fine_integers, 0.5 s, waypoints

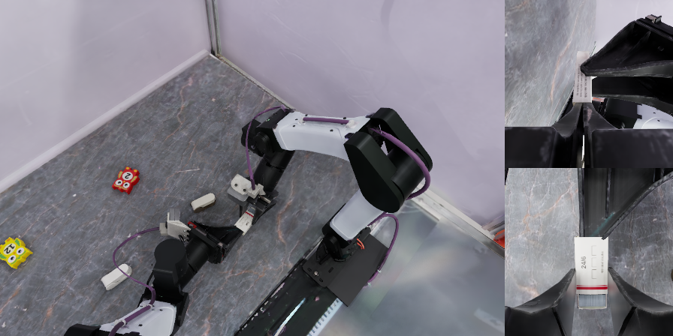R 197 -189 81, -14 80 -58, 98 18 1, 31. L 196 -153 77, 17 -95 -26, 3 -26 97, 0. Camera -1 8 805, 34 -36 -87, -72 -70 1
19732,-18922,8149,-14714,-17706,-7699,3069,19577,-15273,7671,18271,1489,1355,0

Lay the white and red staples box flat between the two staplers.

19748,-18872,8192,-14698,-17679,-7735,2848,19443,-15515,7602,18302,1506,1314,0
